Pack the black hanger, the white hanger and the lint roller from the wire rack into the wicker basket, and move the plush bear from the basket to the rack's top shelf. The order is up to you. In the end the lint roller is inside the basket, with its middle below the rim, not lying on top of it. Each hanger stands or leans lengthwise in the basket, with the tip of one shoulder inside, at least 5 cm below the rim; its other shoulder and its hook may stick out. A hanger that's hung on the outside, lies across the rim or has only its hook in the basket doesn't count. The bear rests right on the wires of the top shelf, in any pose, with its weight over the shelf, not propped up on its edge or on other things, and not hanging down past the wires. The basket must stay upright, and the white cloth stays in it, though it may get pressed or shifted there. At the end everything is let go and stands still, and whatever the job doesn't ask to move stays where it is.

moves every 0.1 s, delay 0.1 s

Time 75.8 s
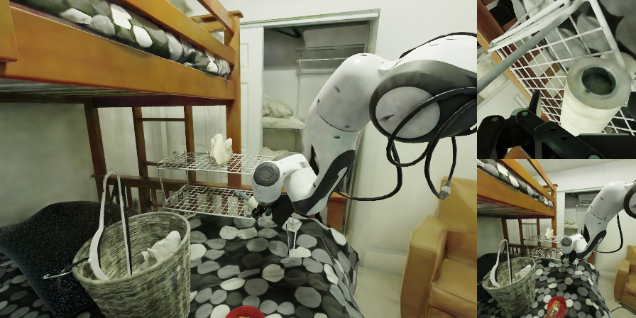C512 R527600465512562578434563460088e567496335

R490510510499498503460
R490509509499499503460
R491510508499499502460
R493509508500499502460
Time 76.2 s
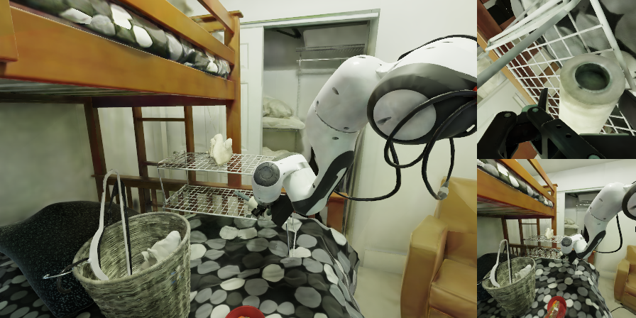C512 R526601466510562578434563459064e567497336

R495507506500499501460
R497506503500500501460
R499506501499500501460
R499506500499500501460
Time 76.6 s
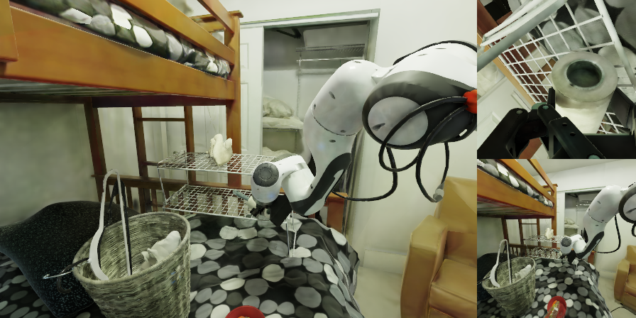C512 R524601467509562578433562459060e566498337

R500506499
R500506499
R500506499
R500506499
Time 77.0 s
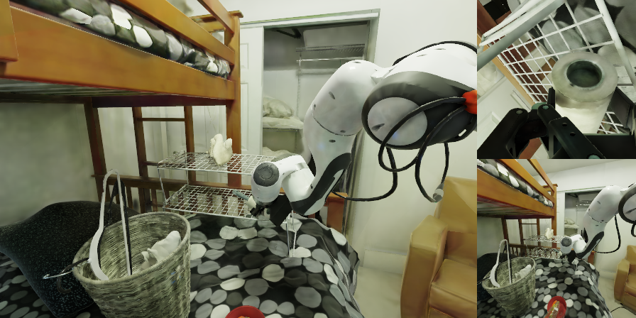C512 R524601467509562578433562459060e566498337

R500506499
R500506499
R500506499
R500506499
R500506499
R500506499
R500506499
R500506498
R496496485
R491486472
R485479460497504502490
R483472451495507504490
R486466448494510505490
R495469456494507503490
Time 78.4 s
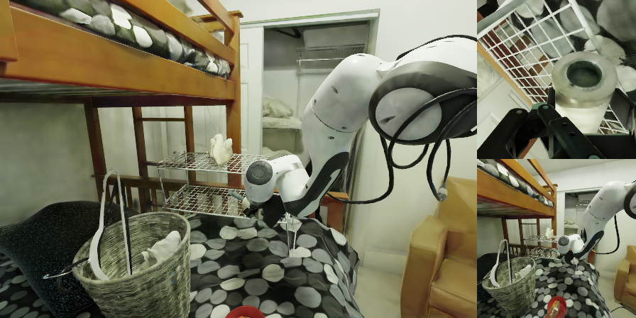C512 R516598459508564576428557460060e567495333

R497471457492508503490
R497473457490509505490
R492473453489511506490
R495477460491508504490
